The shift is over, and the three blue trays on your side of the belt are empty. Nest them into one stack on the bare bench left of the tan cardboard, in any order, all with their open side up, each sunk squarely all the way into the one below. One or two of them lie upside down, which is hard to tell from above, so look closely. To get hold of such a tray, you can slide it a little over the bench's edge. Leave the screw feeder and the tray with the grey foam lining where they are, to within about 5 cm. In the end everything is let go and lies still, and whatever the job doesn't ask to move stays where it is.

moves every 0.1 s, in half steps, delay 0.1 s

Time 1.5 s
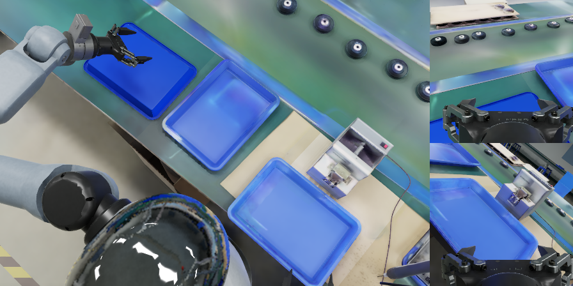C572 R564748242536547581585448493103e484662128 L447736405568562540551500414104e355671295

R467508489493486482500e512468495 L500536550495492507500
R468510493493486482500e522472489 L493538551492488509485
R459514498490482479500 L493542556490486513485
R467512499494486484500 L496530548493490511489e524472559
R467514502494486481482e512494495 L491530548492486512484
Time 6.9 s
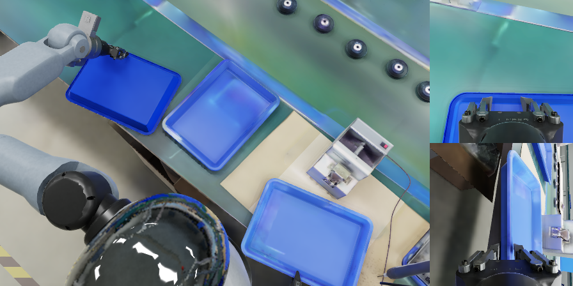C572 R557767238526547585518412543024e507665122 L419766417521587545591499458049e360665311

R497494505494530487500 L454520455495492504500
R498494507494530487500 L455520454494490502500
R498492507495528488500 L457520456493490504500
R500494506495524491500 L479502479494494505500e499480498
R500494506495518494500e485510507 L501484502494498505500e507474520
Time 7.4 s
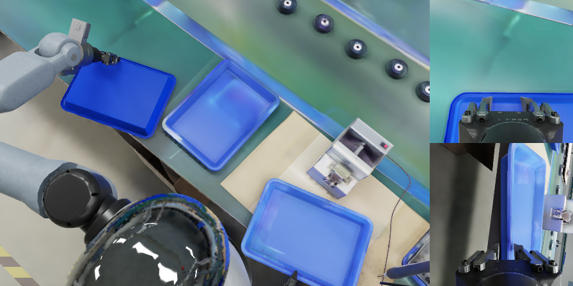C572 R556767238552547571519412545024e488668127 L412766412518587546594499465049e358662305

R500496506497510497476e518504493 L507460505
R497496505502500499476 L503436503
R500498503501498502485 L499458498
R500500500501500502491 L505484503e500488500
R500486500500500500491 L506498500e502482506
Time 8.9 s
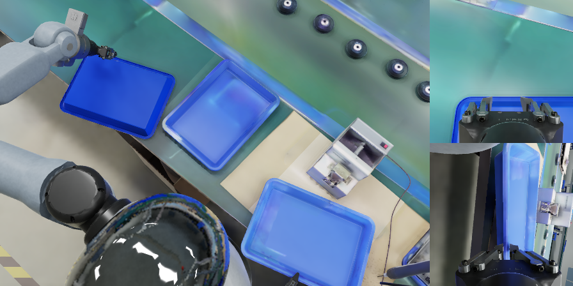C572 R556755238557548567520413545009e490657125 L412757412516588544594501465049e358656306

R504480505
R504482505
R503484503
R503484503
R503488503
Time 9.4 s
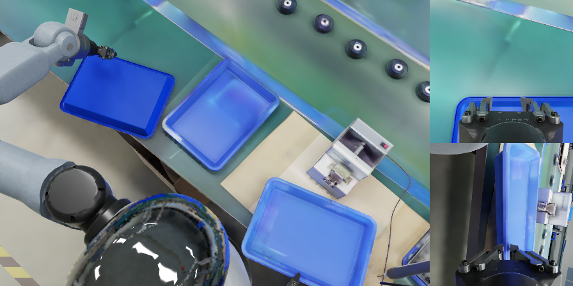C572 R556753238557548567520413545009e491655125 L412757412516588544594501465049e358656306

R504490505
R504492505
R504492505
R502492506
R502492506
R503494503e510498497
R501496502e510498497
hold
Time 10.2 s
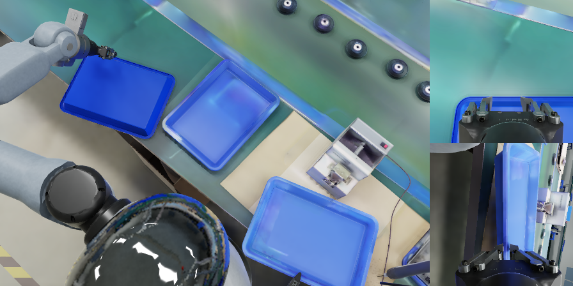C572 R557752238557547567519413545009e492654125 L412757412516588544594501465049e357656305

hold
hold
R495486507505494496491 L495496475503496492500
R490474513508488491491 L491492452505490485500
R489472518510486487491 L483494431506486482500
R487472519510484487491 L490488427507488481500
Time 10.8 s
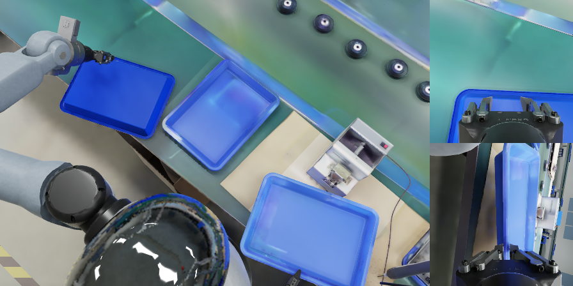C572 R556747240556541572513410542009e494653124 L411756406520586548595495470049e355655297

R487474519511484488491 L491490428506490479500
R488474526511484488491 L492490433505490478500
R488476532511482488491 L488490431506488476500
R489476533511482488491 L488492437506490479500
R487480540509482489491 L490496433503492476500
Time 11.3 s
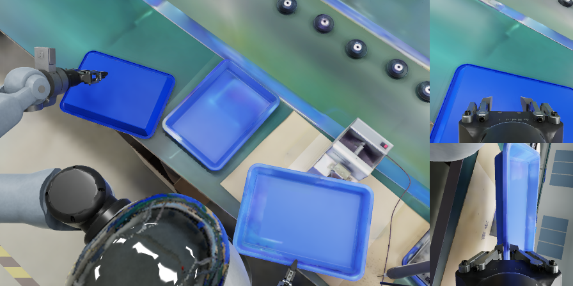C572 R552739247548527583497406533009e498656123 L408753389531577555595477479049e352654272

R486480551511478491491 L490496433503490473500
R488482547512480492491 L483500441503490479500e514518412
R489490552509480492491 L489500444503492479500e516524418
R487496564508478493491 L489498441502492475500
R490494562507480496491 L486502446500492476500
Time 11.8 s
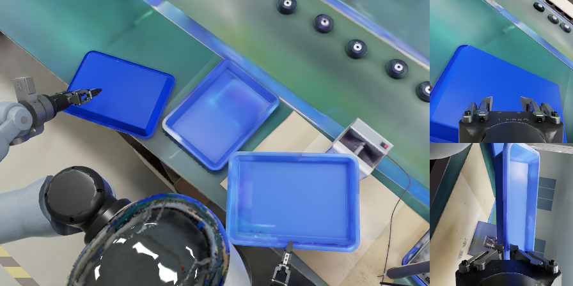C572 R548735260534516593485404523009e506666122 L405751373543567560589457484049e355655251

R490498562506480498491 L481506450500492479500
R486504567506478498491 L481506448500494476500
R489502567506480498491 L478508447500494476500e521520448
R490506569504480499491 L478512456499492477500e519524457
R489508570503480500491 L483514459498492476500
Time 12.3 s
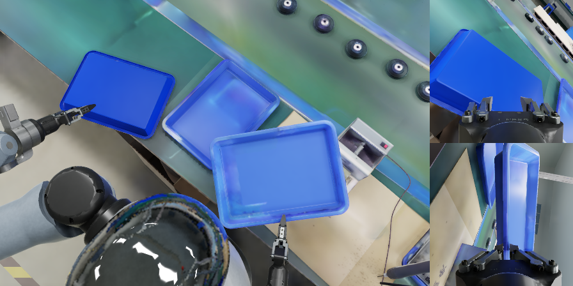C572 R545735277516511598480403514009e518685125 L403751359554556563578438488049e360657238

R490508569502480499491 L486514462498492476500
R489510570500480500491e561570537 L485518468498492476500
R489510570497480500491 L488518471498492476500
R488510569497480500491 L489520475498494476500
R488510569496480501491 L490522479498494476500
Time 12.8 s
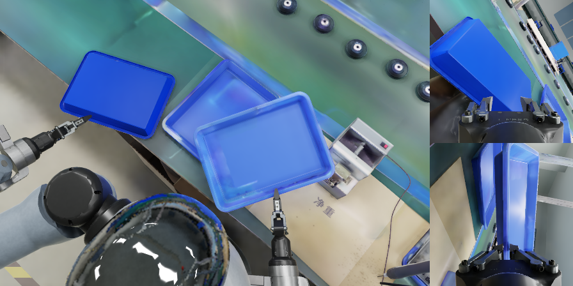C572 R541738295497512599478403511009e532703134 L402754351562543566562422492049e362663233

R486512570494480502491 L490524485498492476500
R488510569496480501491 L491522487498492476500
R488512569493482501491 L492524488498492476500
R488516569490482501491 L493528492498494476500
R485512568490482501491 L495528494496494477500
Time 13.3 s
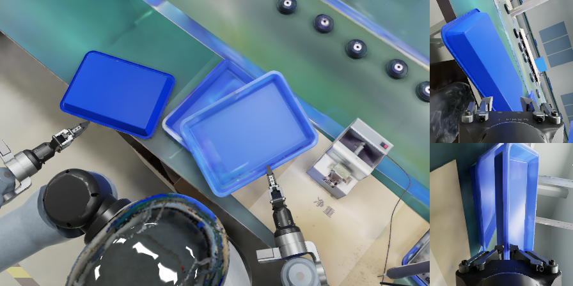C572 R536742312479518596478403513009e543719150 L401758348567528569543410495049e363672234

R485514568489482499491 L496528498496494477494
R483514570487480500491 L500528500496494474494e494536529
R485514568487482500491 L500528500498494476500e493534535
R488512566487484498491e560518591 L499530498497496479500
R487512559489484496491e563506583 L497528500497496479500
